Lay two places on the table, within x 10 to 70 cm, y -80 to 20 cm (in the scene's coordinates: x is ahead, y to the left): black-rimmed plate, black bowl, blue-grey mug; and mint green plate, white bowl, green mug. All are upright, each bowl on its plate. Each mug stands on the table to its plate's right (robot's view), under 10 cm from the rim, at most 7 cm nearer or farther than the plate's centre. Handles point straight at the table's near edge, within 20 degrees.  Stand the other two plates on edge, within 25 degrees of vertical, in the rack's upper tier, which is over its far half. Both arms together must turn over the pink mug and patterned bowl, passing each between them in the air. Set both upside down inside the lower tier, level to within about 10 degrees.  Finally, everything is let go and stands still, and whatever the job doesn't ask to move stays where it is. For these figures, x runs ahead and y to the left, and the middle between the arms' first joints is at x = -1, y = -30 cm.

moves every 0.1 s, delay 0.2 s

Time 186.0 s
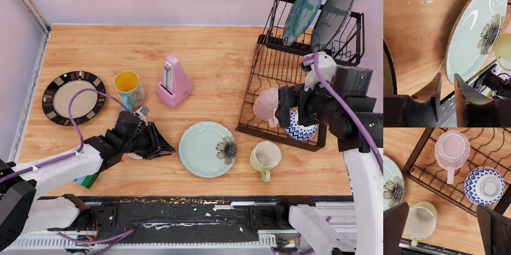C568 R573649323485575565596495527085 L488691309568566533565426514016

L503463502504503498500
L503462503504503498500
L503473502503503499500
L503483501502503500500
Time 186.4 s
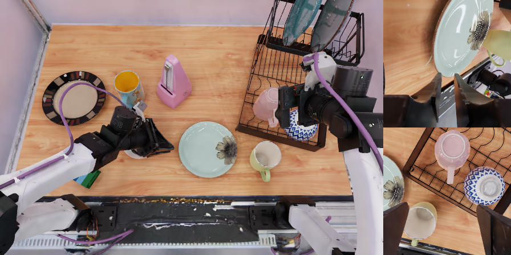C568 R573649323485575565596495527085 L488682309568565534565425513016

L503492501502503500500
L503493501503503499500
L505491503504503498500
L505491504504503498500
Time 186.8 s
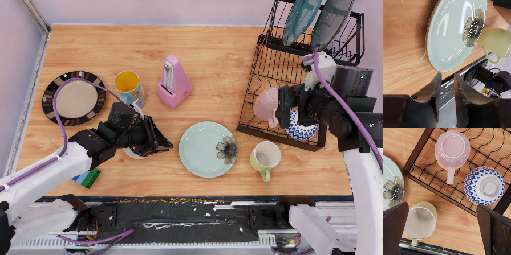C568 R573649323485575565596495527085 L487681309568566533566426514016

L505491504504502498500
L504492504504502498500
L503496502
L502497502
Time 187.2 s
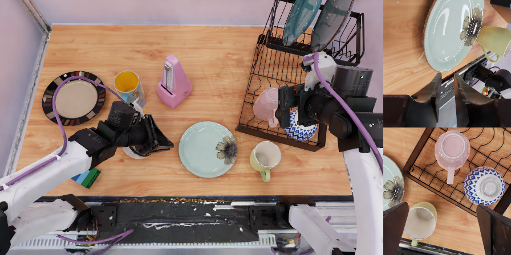C568 R573649323485575565596495527085 L488679309569565533565425511016

L502498502
L502498502
L501499501
hold
